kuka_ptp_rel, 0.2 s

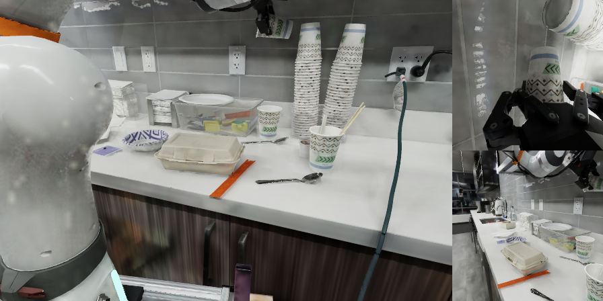R joints -25 16 4 -98 -12 170 -87, 771 -291 392, 76 -32 -57, -57 8 -81, 78. Camera -250 -262 332, 92 12 -38, 12 -99 0

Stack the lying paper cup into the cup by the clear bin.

PTP_REL {A1 1.70, A2 -0.50, A3 -1.80, A4 -1.21, A5 -1.59, A6 0.16, A7 4.02}
GRIP(77.7)
